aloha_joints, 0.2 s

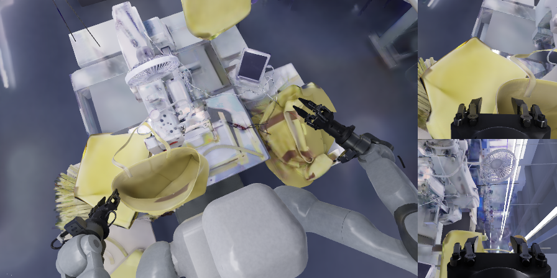R joints -32 -67 -54 125 -22 45 70, 296 -407 847, 89 45 -4, 4 0 100, 60. L joints 26 77 9 -142 -148 30 9, 283 339 714, 58 -8 -81, 16 -97 20, 55. Camera 120 9 1594, 24 -10 -97, -39 -92 0
[0.461, 1.346, 0.157, -2.480, -2.583, 0.531, 0.159, 0.62, -0.557, -1.177, -0.949, 2.173, -0.392, 0.778, 1.217, 0.67]

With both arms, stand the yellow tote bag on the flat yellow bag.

[0.431, 1.373, 0.177, -2.504, -2.597, 0.542, 0.161, 0.63, -0.557, -1.177, -0.949, 2.173, -0.392, 0.778, 1.217, 0.67]
